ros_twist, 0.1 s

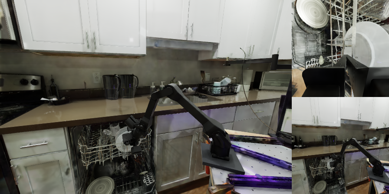R 496 -99 -192, 53 -30 -79, 52 -62 59, 0. Camera 137 533 301, 36 -91 -22, -93 -36 0

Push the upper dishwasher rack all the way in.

twist: {linear: {x: 0.028, y: -0.031, z: 0.001}, angular: {x: -0.04, y: -0.02, z: 0.00}}
gripper: {position: 0.000}
